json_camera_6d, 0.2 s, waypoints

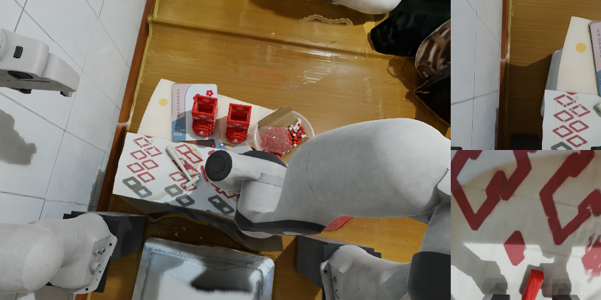R 82 108 786, 35 27 90, 0 -96 28, 26. L -391 -130 543, 1 23 97, 100 8 -3, 78. Camera 806, 0 -25 -97
{"right": {"position": [0.082, 0.108, 0.786], "rotation": [-0.938, 0.096, 0.332, 0.002, -0.959, 0.282], "gripper": 0.026}, "left": {"position": [-0.391, -0.130, 0.543], "rotation": [0.083, -0.970, 0.230, 0.996, 0.078, -0.032], "gripper": 0.078}}

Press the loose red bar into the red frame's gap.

{"right": {"position": [0.080, 0.107, 0.787], "rotation": [-0.940, 0.085, 0.329, 0.002, -0.967, 0.256], "gripper": 0.026}, "left": {"position": [-0.391, -0.130, 0.543], "rotation": [0.083, -0.970, 0.230, 0.996, 0.078, -0.032], "gripper": 0.078}}
